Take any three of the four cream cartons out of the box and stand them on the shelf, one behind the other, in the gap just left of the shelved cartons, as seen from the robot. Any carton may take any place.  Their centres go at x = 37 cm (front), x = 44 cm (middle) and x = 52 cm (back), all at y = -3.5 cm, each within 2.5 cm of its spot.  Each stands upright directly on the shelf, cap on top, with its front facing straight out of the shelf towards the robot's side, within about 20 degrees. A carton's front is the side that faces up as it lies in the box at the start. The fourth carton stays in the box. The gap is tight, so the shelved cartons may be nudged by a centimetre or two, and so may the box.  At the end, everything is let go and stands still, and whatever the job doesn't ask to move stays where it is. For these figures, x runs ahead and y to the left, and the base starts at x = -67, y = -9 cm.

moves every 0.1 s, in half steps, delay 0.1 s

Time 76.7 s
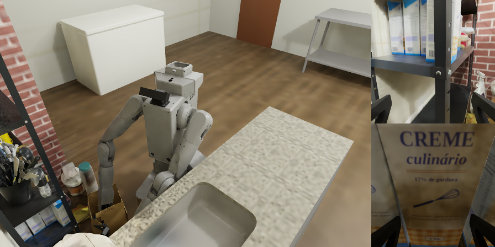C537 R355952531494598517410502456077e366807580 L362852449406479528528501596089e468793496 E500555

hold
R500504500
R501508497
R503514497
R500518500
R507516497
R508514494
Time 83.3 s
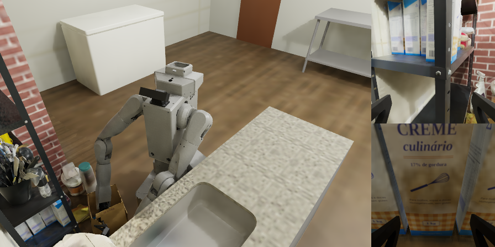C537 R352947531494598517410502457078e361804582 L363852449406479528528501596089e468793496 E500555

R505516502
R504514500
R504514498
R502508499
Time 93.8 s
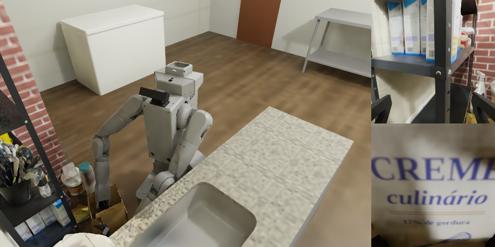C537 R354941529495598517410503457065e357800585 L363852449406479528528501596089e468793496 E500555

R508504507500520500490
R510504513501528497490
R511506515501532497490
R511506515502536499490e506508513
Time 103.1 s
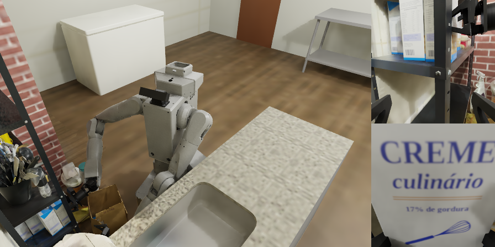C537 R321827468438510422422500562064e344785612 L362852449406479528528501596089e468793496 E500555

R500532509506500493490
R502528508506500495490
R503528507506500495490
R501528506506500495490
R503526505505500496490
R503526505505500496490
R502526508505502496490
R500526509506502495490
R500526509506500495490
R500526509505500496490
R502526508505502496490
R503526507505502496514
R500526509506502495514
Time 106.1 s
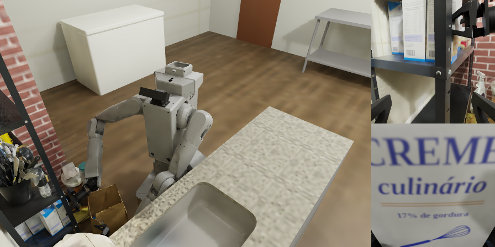C537 R322830471437513423423501564077e344784614 L363852449406479527528501596089e468793496 E500555

R547504553500496500500
R538502544e507496543
R535508548500492500513e507490548
R541512556502488499512
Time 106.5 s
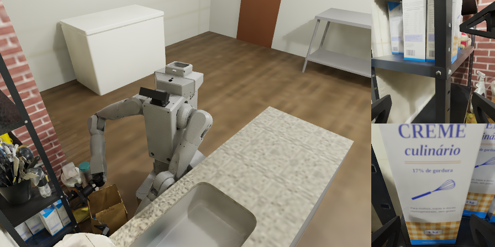C537 R328830480438513423422500563080e344781621 L363852449406479527528501596089e468793496 E500555

R551518567504484498507
R528508547503488501500
R520508544506492499500
R521510550510494498500e493466536
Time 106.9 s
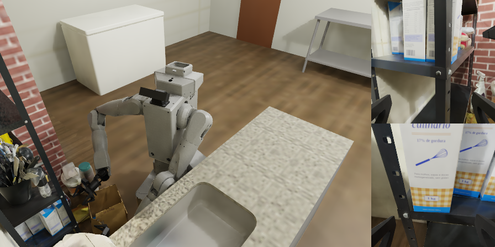C537 R335834491444516419418499557089e343776629 L363852449406479527528501596089e468793496 E500555

R523506536507494497500e499480531
R517524547515494491500
R519532555524494485500
R517526556529494482500
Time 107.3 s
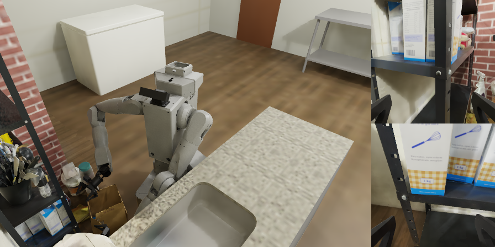C537 R338837499447526420416498555089e342770634 L363852449406479527528501596089e468793496 E500555

R509526553533494480500
R508526547533494480500
R508524541533496480500
R508528536532496479500
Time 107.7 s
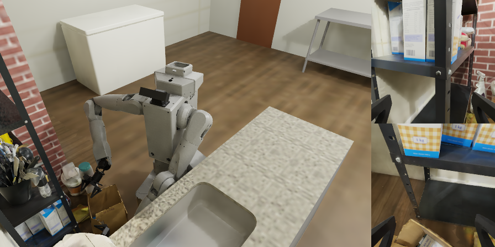C537 R340844511454552428415497553089e337757636 L363852449406479527528501596089e468793496 E500555

R511526533531496477500
R512528530530496479500
R514526526530496479500
R522530523530494479500
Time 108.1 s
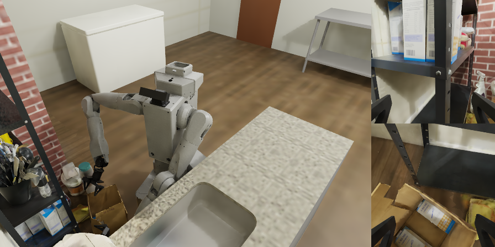C537 R342852520465575444414498551089e335751636 L363852449406479527528501596089e468793496 E500555

R526532523528494480500
R532534522530496479500
R539536522532496479500
R544534515532496479500
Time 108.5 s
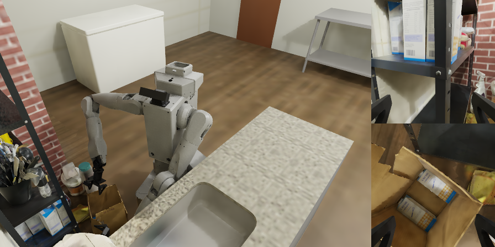C537 R348859527479591463412498547089e335753635 L363852449406479527528501596089e468793496 E500555

R545534512531496481500
R544540508529496482500
R543546507528494480500
R531556501524494485500
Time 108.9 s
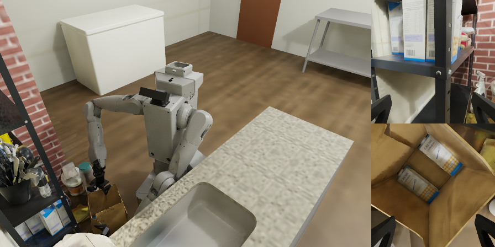C537 R355867532491599487410498544089e337762632 L363852449406479527528501596089e468793496 E500555

R519558493517492490500
R511566490512488492500e506542460
R505570491506482495500e502530457
R500566485503480497500
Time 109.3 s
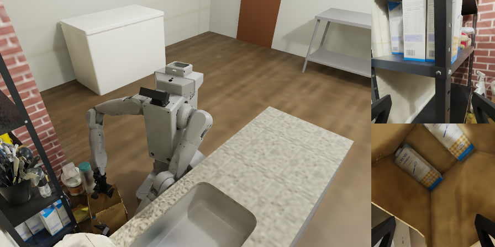C537 R360881535499600501407499537089e341773626 L363852449406479527528501596089e468793496 E500555

R484562481503480501500
R492564482502478499500
R507572492503476497500e501524455
R508550494501484497500e492508459
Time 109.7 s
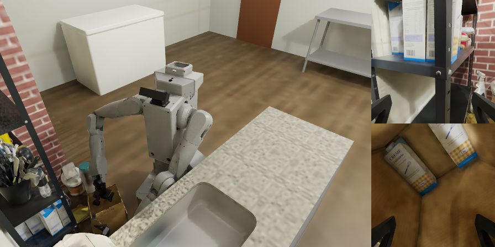C537 R358896535498600505402497520089e342779619 L363852449406479527528501596089e468793496 E500555

R499550487499482498500e492508455
R481552469498478501500
R482560471500476500500
R505568482502472495500
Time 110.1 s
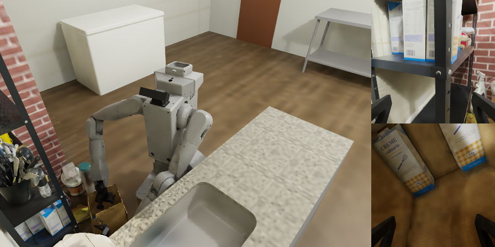C537 R355908535497600507400497505089e342782611 L363852449406479527528501596089e468793496 E500555

R515572491506468493500e504522432
R513552490504478494500e498510439
R505546478503472492500e499508432
R502542466502466490500
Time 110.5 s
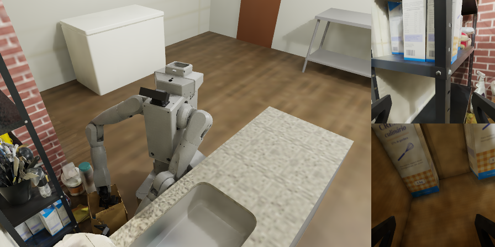C537 R360921540501599514401503488089e344786603 L363852449406479527528501596089e468793496 E500555

R512548473505466487500
R530554484507466481500
R539560493509474481500
R539560493508484483500
